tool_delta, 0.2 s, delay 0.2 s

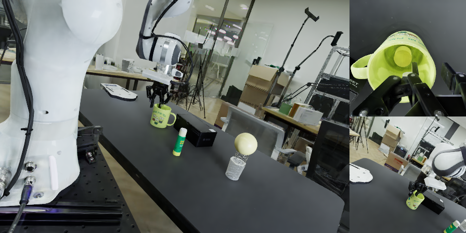R -12 317 989, 1 100 -1, -93 1 36, 35. Camera 398, 9 32 94, 96 -26 0

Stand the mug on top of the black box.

R502501500499500500465
